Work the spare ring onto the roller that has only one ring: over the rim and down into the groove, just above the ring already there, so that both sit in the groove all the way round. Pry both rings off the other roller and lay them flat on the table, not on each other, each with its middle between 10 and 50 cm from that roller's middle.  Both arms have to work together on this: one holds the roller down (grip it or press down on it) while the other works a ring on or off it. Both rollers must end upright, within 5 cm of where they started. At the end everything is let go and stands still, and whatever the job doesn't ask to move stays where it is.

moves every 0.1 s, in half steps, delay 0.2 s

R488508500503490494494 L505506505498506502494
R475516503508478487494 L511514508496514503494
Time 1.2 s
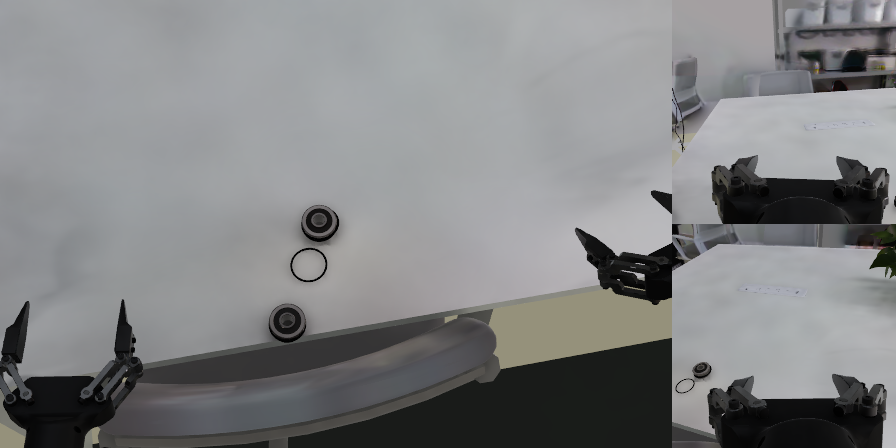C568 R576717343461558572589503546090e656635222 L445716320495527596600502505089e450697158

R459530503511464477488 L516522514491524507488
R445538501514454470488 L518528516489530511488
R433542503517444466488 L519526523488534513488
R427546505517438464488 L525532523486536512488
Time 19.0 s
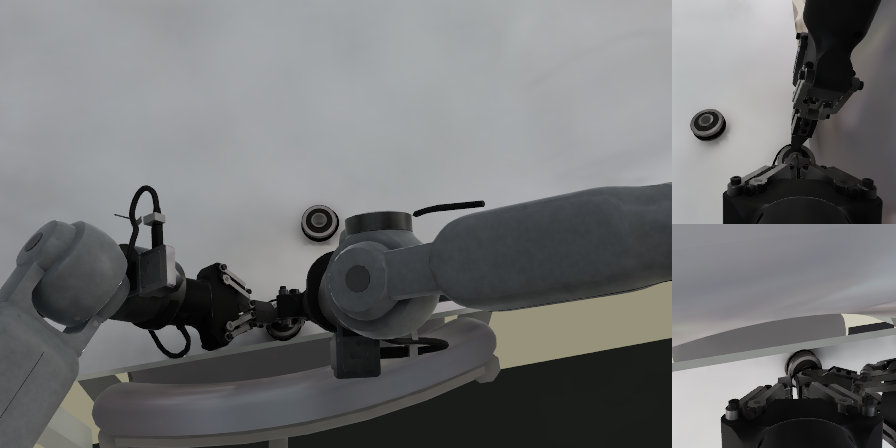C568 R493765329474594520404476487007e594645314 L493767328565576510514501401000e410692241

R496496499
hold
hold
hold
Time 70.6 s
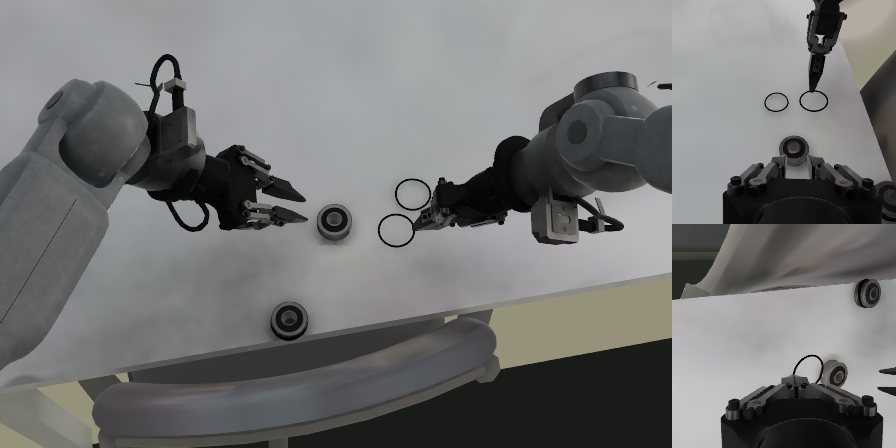C568 R528761355448585507415449490001e616631306 L498756357565576508513499401025e422679270

R536518503501504496500 L494490503
R526526501503502494500e494498503 L494490501
R525528497e491498507 L492490503
R520522499501500494500 L494492503
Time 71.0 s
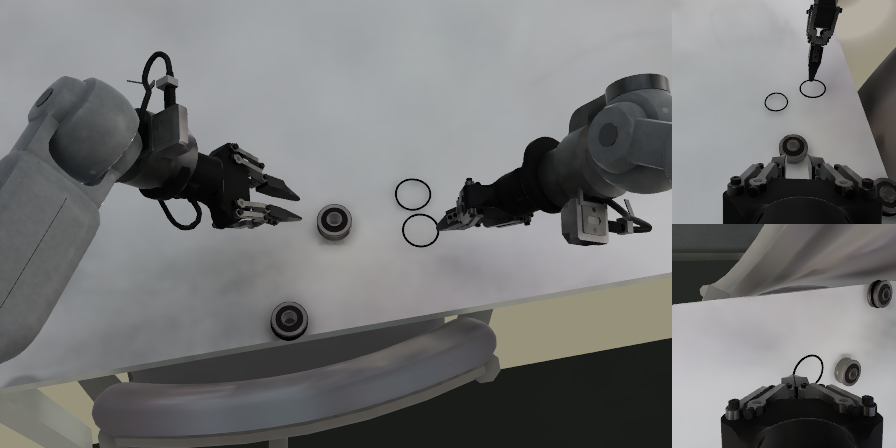C568 R535762355448585508415449490001e619631304 L496754357565576508513499401025e420679269

R514514504 L498494502
R510512499 L496492501
R510516499502502498500 L494490501
R512520500 L492490503
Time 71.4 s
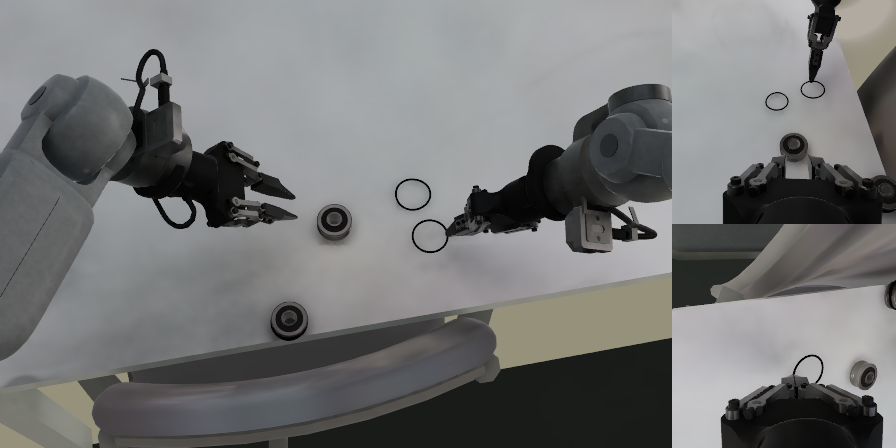C568 R537765355450586508413451490001e617631305 L495753356565576508513499401025e419678269

R511518493499500496500 L494490503
R511516495499500496508 L498494502
R504512499500500498508 L500496502
R504510499500500500507
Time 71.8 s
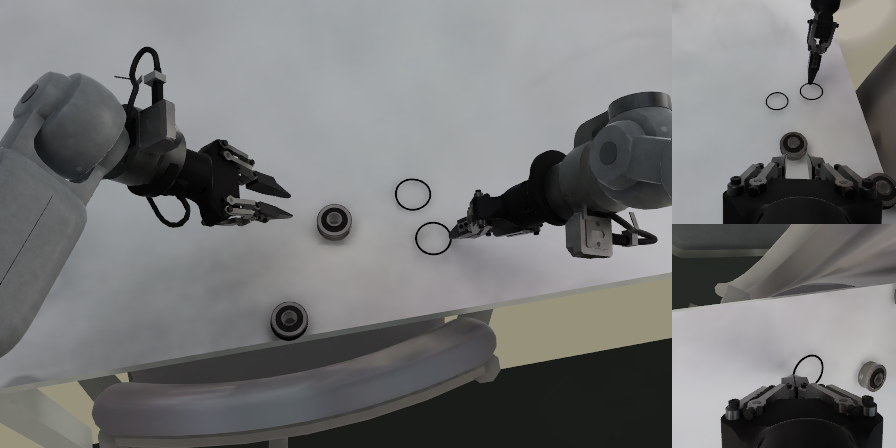C568 R538768355452587510413453490001e617632305 L494752356565576508513499401025e418678268

R504506497
R506506499
R506504499
R506504499
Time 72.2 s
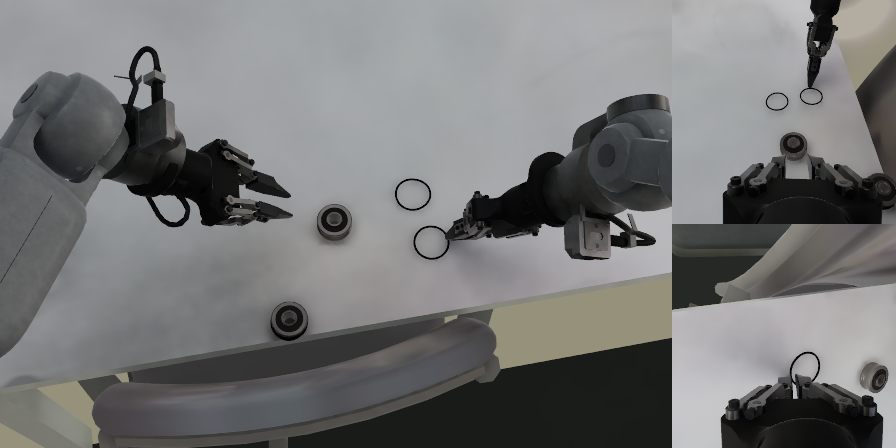C568 R538769355452587510413452490007e617632305 L494751356565576508513499401025e418678268

R504504497
R504502499
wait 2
R506480501495498509500
R512462502489496519500
R526448514491498519522
R528440514491496519522
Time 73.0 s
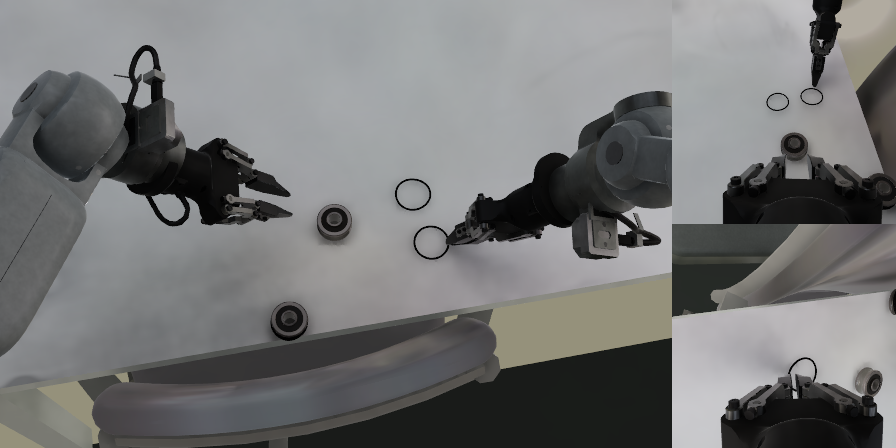C568 R539767354447585505415448490007e618632304 L494751357565576508513500401025e418677268

R534430517491496519515e509474493
R540426519492496517500e504470497
R528458516497498508500
R510486513
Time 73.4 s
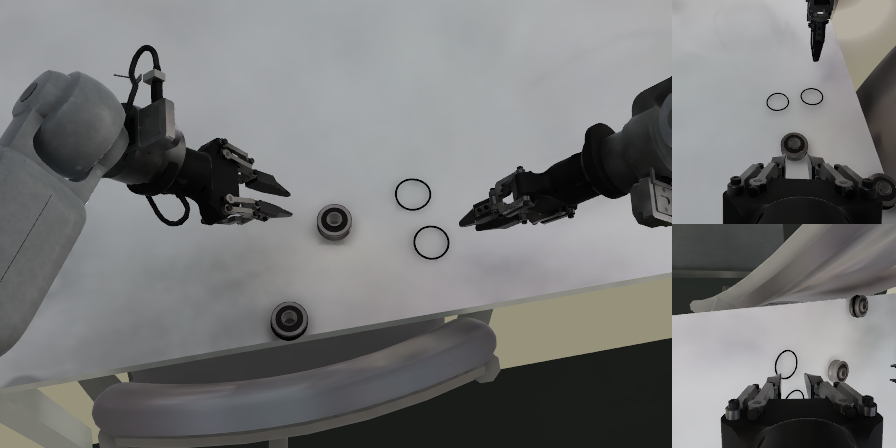C568 R544754354435576496425435492028e621630302 L494751357565576508513500401025e418677268

hold
hold
hold
hold
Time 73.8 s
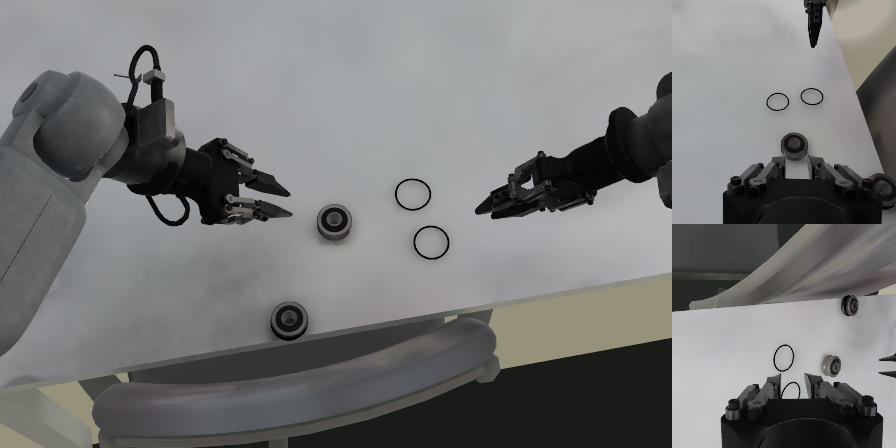C568 R547750356434575495426433492028e622628302 L494751357565576508513500401025e418677268

hold
hold
hold
hold
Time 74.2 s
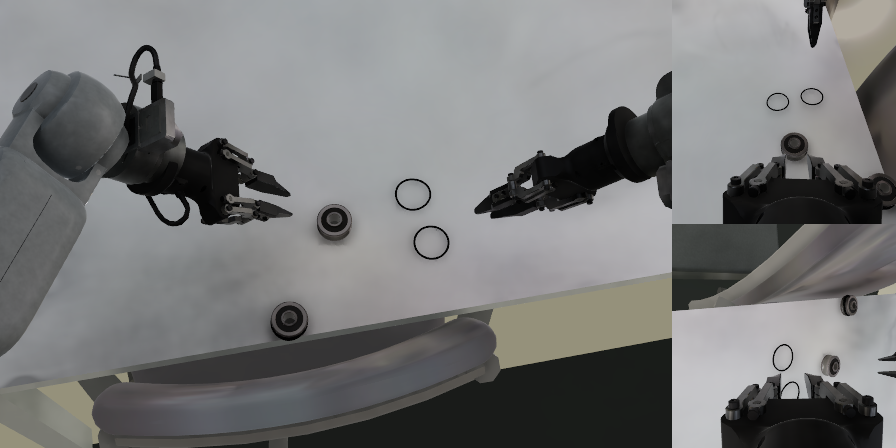C568 R547750356433574496426433492028e622628302 L494751357565576508513500401025e418677268

hold
hold
hold
hold
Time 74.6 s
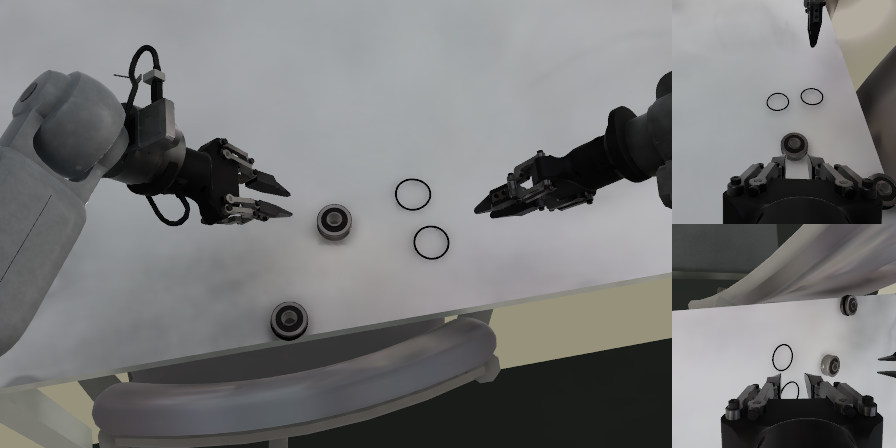C568 R547750356433574496426433492028e622628302 L494751357565576508513500401025e418677268

hold
hold
hold
hold
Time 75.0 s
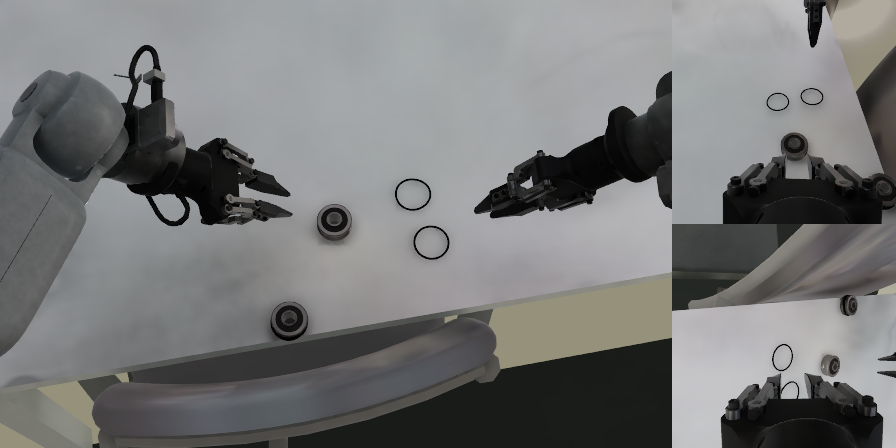C568 R547750356433574496426433492028e622628302 L494751357565576508513500401025e418677268

done
